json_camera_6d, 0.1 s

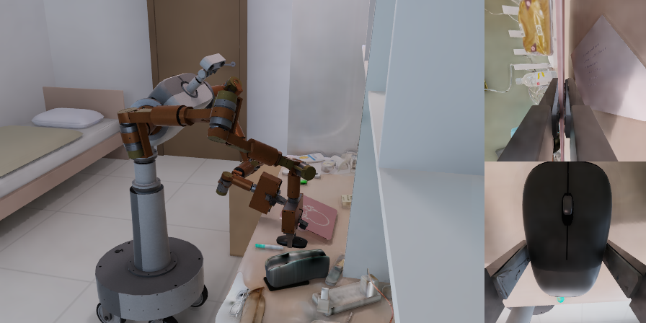R 176 278 1572, 0 94 34, -30 32 -90, 58. L 192 174 1800, 90 40 -14, -32 85 41, 2. Base. Camera 861, 0 -94 -34
{"right": {"position": [0.176, 0.278, 1.572], "rotation": [0.954, 0.098, -0.283, -0.299, 0.324, -0.897], "gripper": 0.058}, "left": {"position": [0.192, 0.174, 1.800], "rotation": [-0.283, 0.332, -0.900, -0.318, 0.853, 0.415], "gripper": 0.002}, "base": [0.000, 0.000, 0.000]}

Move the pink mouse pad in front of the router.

{"right": {"position": [0.176, 0.278, 1.572], "rotation": [0.954, 0.099, -0.284, -0.300, 0.324, -0.897], "gripper": 0.052}, "left": {"position": [0.199, 0.178, 1.800], "rotation": [-0.280, 0.328, -0.902, -0.319, 0.855, 0.409], "gripper": 0.000}, "base": [0.000, 0.000, 0.000]}
